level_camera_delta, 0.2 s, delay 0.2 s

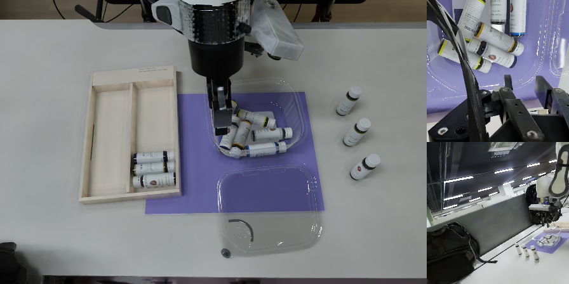R 8 455 262, 5 96 -27, 9 -27 -96, 28. Camera 553, -1 90 44, 100 1 0

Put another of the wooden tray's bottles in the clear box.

R444500493481498500501
